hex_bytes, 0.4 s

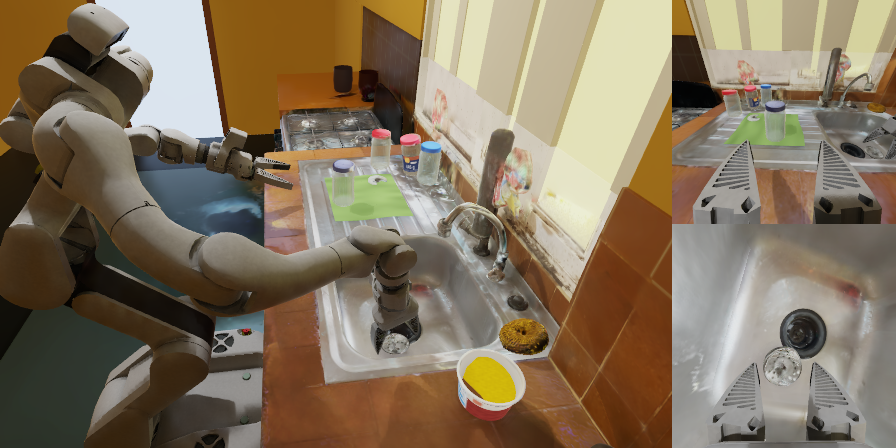R 150 814 677, 13 98 16, 91 -18 38, 98. L -145 574 1098, 92 36 14, 15 -2 -99, 119. Camera 858, 0 56 83, 100 0 0

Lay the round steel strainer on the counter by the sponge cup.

8098078908008008002D580080080080080080001A
